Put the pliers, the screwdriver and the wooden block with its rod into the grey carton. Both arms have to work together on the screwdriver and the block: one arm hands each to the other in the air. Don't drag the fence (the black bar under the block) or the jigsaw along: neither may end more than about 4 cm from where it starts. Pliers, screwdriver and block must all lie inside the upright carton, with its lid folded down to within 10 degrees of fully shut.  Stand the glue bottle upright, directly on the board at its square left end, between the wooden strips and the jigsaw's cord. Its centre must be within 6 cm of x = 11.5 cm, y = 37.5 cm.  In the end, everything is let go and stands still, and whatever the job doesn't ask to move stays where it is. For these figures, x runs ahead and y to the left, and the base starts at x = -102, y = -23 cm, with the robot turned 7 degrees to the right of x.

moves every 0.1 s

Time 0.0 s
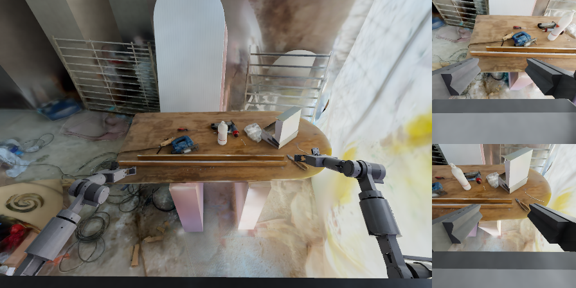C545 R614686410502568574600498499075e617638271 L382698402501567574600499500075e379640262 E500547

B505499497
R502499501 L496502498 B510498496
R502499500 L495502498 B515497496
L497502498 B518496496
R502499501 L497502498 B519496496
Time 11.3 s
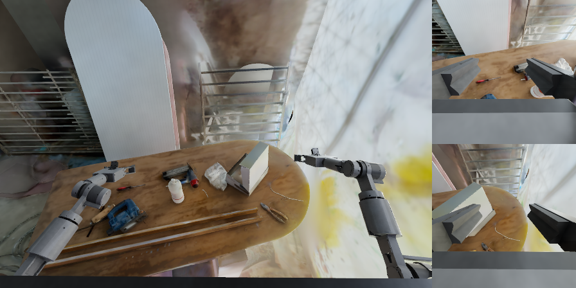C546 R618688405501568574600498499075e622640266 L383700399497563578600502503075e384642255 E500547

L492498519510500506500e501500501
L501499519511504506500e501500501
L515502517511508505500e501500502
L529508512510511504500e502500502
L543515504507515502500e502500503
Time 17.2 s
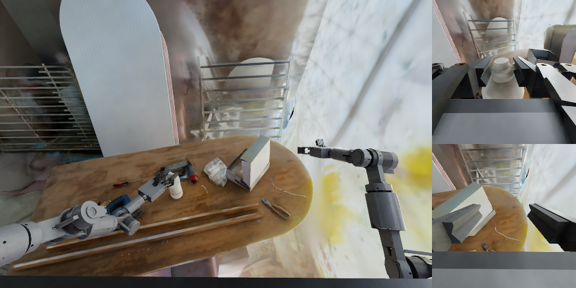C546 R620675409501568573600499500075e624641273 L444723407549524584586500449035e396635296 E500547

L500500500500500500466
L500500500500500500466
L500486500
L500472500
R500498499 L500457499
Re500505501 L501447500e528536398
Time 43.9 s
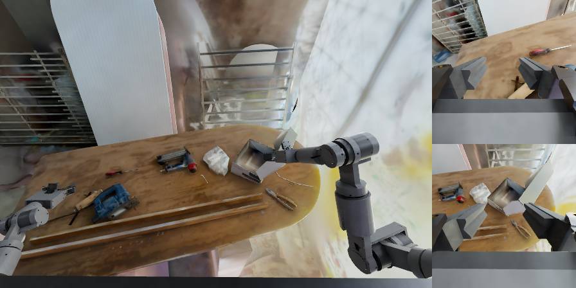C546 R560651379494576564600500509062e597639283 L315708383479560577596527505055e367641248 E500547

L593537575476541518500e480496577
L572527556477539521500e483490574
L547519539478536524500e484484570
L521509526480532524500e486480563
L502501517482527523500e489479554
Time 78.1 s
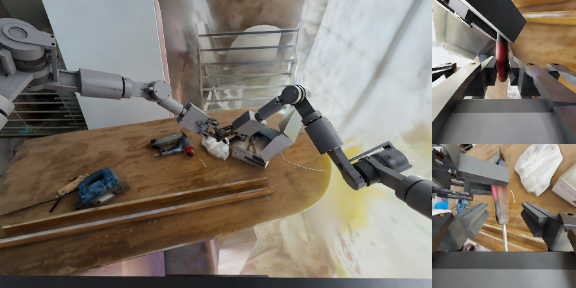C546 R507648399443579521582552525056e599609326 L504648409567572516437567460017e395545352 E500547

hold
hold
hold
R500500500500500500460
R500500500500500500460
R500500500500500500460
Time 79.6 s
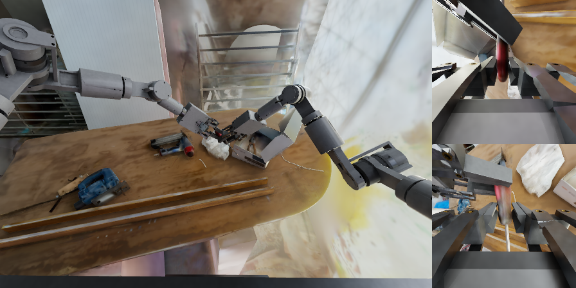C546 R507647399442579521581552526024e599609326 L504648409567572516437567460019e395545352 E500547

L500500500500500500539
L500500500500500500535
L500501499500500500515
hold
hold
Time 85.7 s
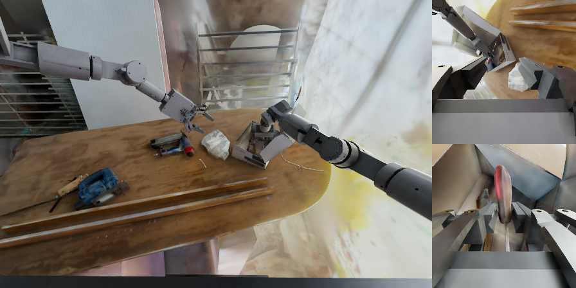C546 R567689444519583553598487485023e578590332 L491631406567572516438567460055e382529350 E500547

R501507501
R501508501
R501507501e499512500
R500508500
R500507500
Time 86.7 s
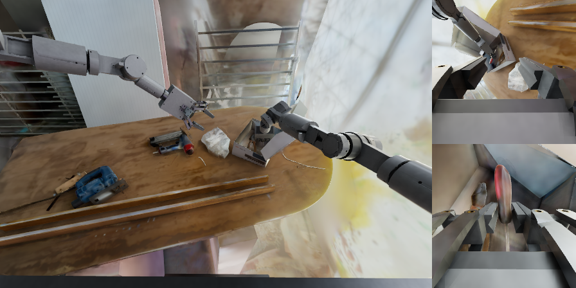C546 R566692445519583553598487486023e579589335 L491629406567572517438567460055e381528348 E500547

R500504500
R500503500
R500504501499501500490
R500504501e499510498
R500505500
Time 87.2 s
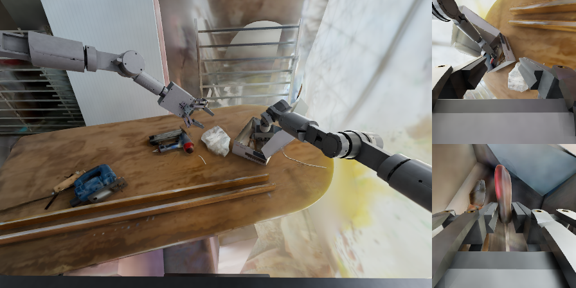C546 R569687446519583552598487485023e582585336 L494622407567572517438567460055e384522349 E500547

R500504500
R500503501 L500497500
R500503500 L501497500
R500505500
R500503500
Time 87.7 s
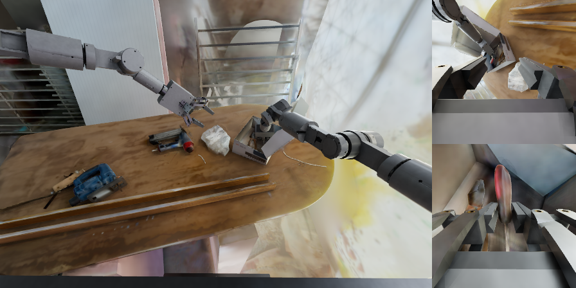C546 R570687446519583552598487485023e582585336 L494620407567572517438567460055e384521349 E500547

hold
hold
hold
hold
hold
R500500500500500500535
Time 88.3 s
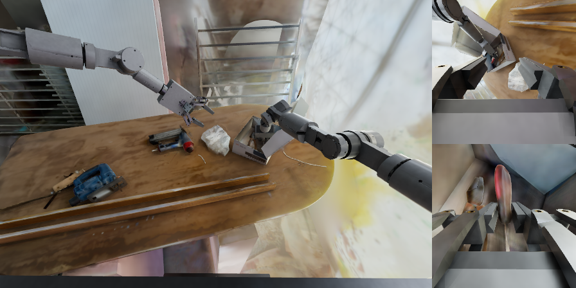C546 R570687446519583552598487485024e582586336 L494620407567572517438567460055e384520349 E500547

R500500500500500500535
R500500500500500500532
R500500500500500500513
R499487499e499525486
R497475498e496532480
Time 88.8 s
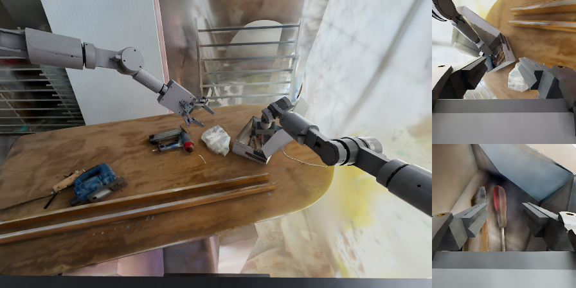C546 R569681447519583553598487485057e581590334 L494620407567572517438567460055e384520349 E500547

R491467494
R489461493
R480461492
R474465490
R476471491
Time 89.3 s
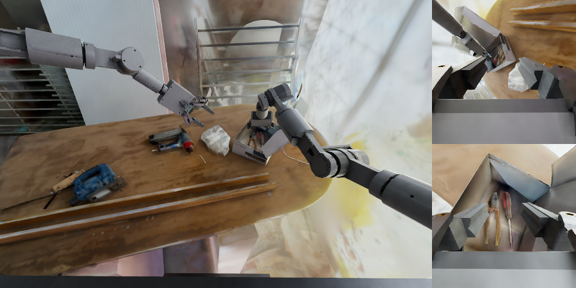C546 R560663442519583552598487484057e575594328 L494620407567572517438567460055e384520349 E500547

R479477493
R488488496
R497497499
hold
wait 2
L492502504499499500500e496502500
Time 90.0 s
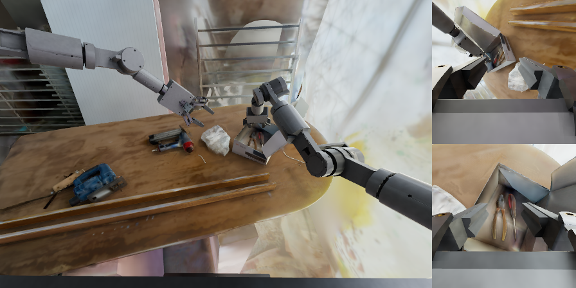C546 R555658441519583553598487485057e572592327 L494620407567572516438567460055e382520348 E500547

L471507514497494501500e487501498
L443513525494487501500e476499495
L416518533492481501500e465499492
L392523534489475501500e456500488
L371528528487471500500e449501483
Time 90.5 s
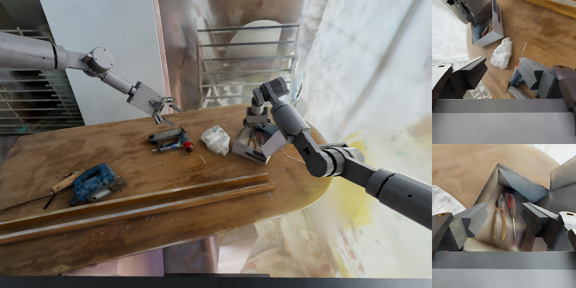C546 R555658441519583553598487485057e572592327 L451630421558577526455557432055e366520344 E500547

L360531516485468499500e445503478
L352535501484465497500e444505474
L350539483484464495500e444508469
L353542465483463494500e445511465
L364543450484463493500e449513462
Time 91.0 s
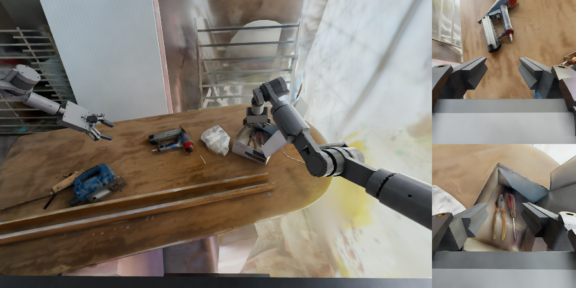C546 R555658441519583553598487485057e571592327 L371650415543583536515533407055e337524329 E500547

L379543437485464492500e454514460
L397541430486467491500e460515461
L415538429488470492500e466516463
L433534430489474493500e473514467
L450528440492479494500e480513473
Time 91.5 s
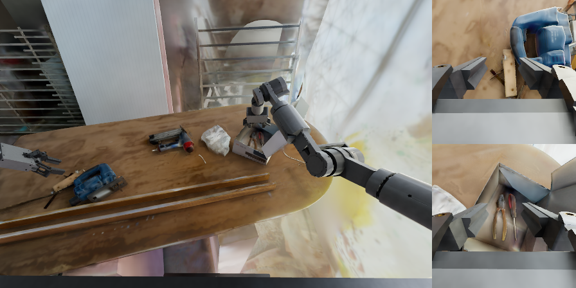C546 R555658441519583553598487485057e572592327 L324670378534586537566506425055e318531311 E500547

L467520456494484496500e486510480
L482512474496491498500e492506488
L495504491e497503496
hold
hold
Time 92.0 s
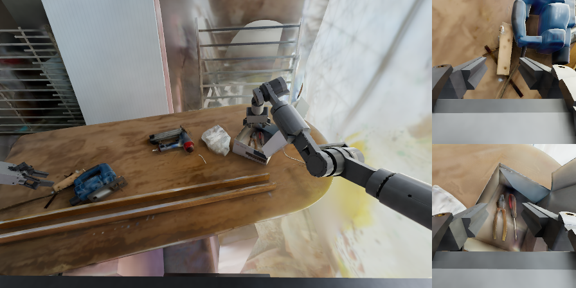C546 R555658441519583553598487485057e572592327 L317674369533587537575500434055e315534306 E500547

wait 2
L500502501e499504499
L501507504500502500500e498509500
L503512506501504500500e499516503
L503518504500504500500e498520503
L503521502499504500500e497523501
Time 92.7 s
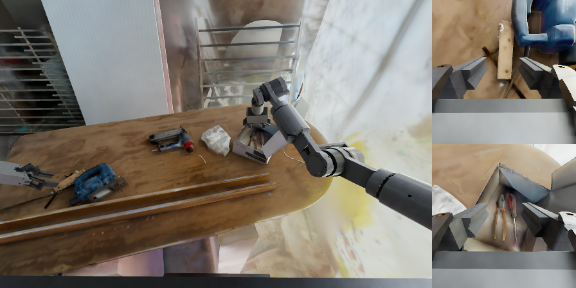C546 R555658441519583553598487485057e572592327 L318680371535587536571501430055e314540306 E500547

L503522500499504501500e497523499
L502521498499503500500e497521498
L502515498e498517498
L500511495e498510498
L500504498e499504499
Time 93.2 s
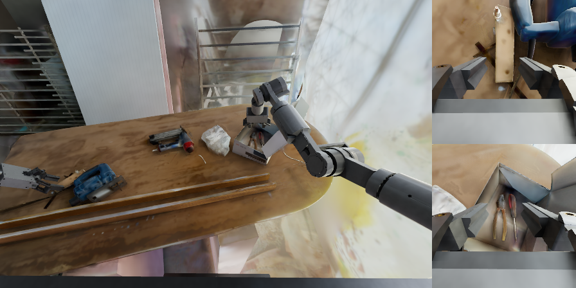C546 R555658441519583553598487485057e572592327 L319687372536587534569500428055e313549305 E500547

hold
hold
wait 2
L500502500500501500500
L500503500
L500504500
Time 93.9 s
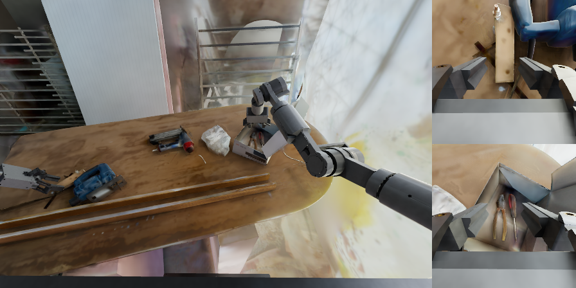C546 R555658441519583553598487485057e572592327 L319688372536587534569500427055e313550306 E500547

L501504500
L500503499
L500503499
L500504499
L500504500
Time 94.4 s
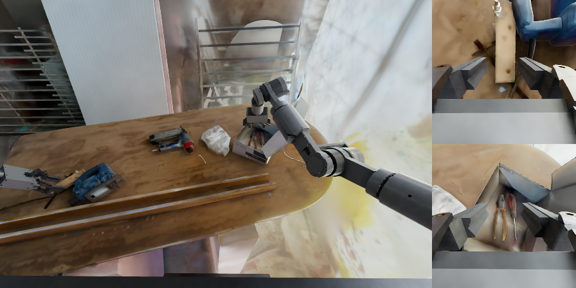C546 R555658441519583553598487485057e572592327 L319689372536587535569500427056e313551306 E500547

L500504499500501500500
L500503499
L501504499
L501503500
L501502500
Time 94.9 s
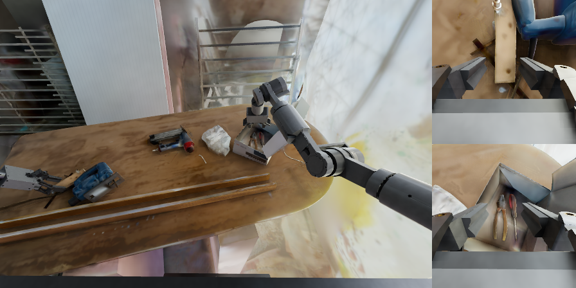C546 R555658441519583553598487485057e572592327 L319691372537586535569500427057e313553306 E500547

hold
hold
hold
hold
L501501500500501501460
L500500500500501501460
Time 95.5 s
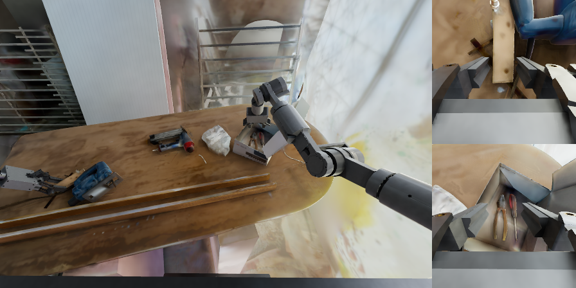C546 R555658441519583553598487485057e572592327 L320691372537586534568500427041e313553306 E500547

L500500500500501500460
L497499504501500501466
L499499501501500501466
L500500501501501501466
L497490502
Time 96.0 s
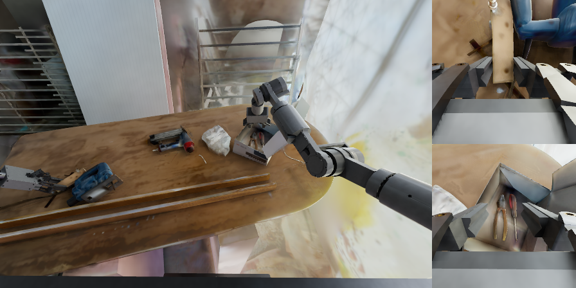C546 R555658441519583553598487485057e572592327 L320689372537586534568500427034e313550306 E500547

L495479503
L495469505
L495461508
L496459509
L496458510
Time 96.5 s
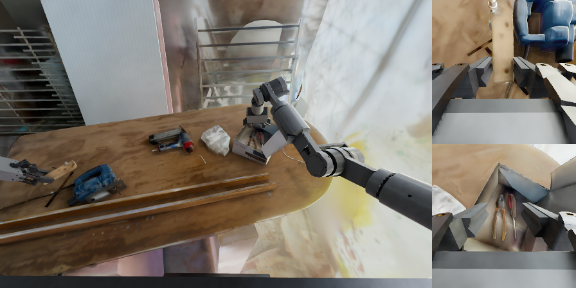C546 R555658441519583553598487485057e572592327 L315672372535587534567501426034e313538304 E500547

L496465508
L497471507
L499484505
L500496502
hold
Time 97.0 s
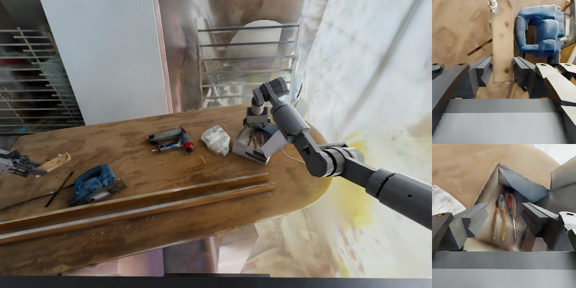C546 R555658441519583553598487485057e572593327 L314663374535587534567502426034e316529306 E500547

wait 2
R497498501501499501500e501502499
R490491501503497500500e500508495
R478482499506494499500e499513491
R463474496509491500500e499519486
R446472486510487500500e499523483
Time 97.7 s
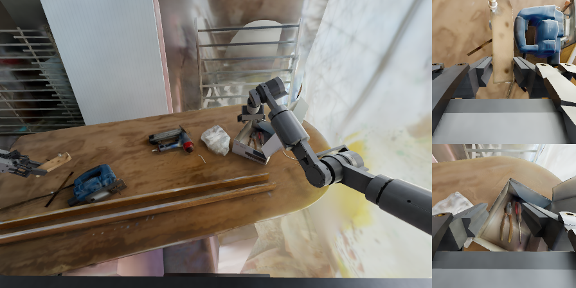C546 R544648440513576563599488494057e572599323 L314663374536587534567502426034e316529306 E500547

R429471472511482500500e500526480
R413473456510478500500e500526478
R406480437508475500500e501525478
R405485423507473501500e502524478
R415494415505474501500e503521479
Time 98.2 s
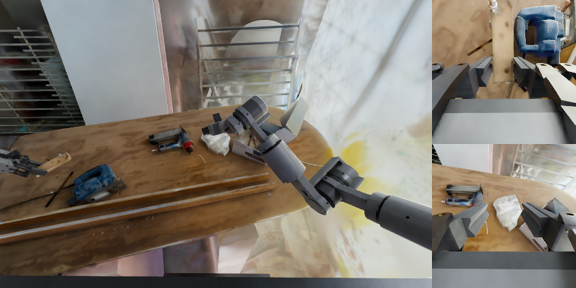C546 R496636410481565574593487535057e572611312 L314663374536587534567502426034e316529306 E500547

R431500416503477500500e503517482
R450502430501482499500e502512487
R472503456500489499500e501507492
R490501483501496500500e501504497
R498501497
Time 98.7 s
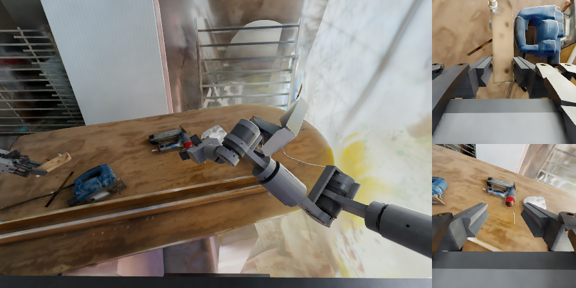C546 R477637384464563569582486556057e572616306 L314663374536587534567502426034e316529306 E500547

hold
hold
hold
L502497505500501500490e501499502
L507487519502506502490e507495509
L514476536504513506490e515488519
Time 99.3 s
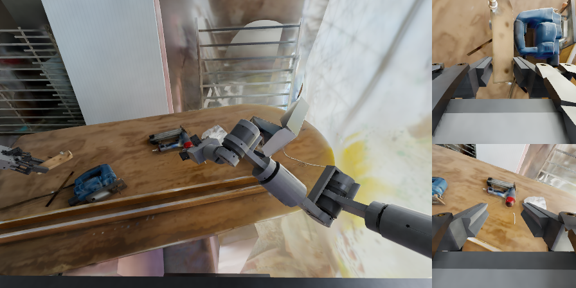C546 R477637384464563569582486556057e572616306 L316659379536587533562504422034e319528309 E500547

L526466551504519509490e524483529
L543459561505524510490e534480536
L561457566505529511490e543480542
L580460565505532512490e552484545
L599466558504535512490e561487546
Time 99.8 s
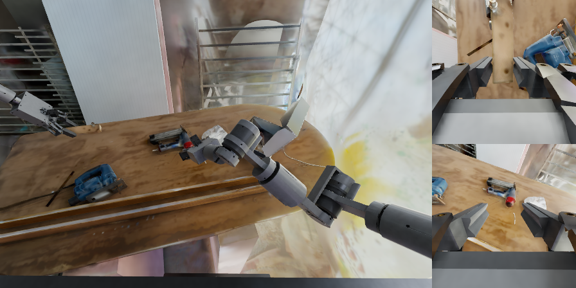C546 R477637384464563569582486556057e573616306 L348637413533591524514521403034e340519329 E500547

L616475548503536512490e568494544
L630485534503537511490e575499541
L637495517502536509490e578506535
L635506498500534508490e578513528
L630514483499532507490e575519521
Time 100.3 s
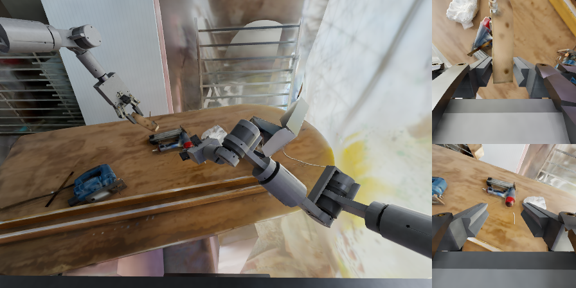C546 R477637384465563569582486556057e573616306 L419633422527596507447520417034e379521347 E500547

L619519471498528505490e569522514
L601520465498524504490e560521507
L582518464498520503490e550518503
L560514469498514501490e536514500
L533509481499508500490e520508499
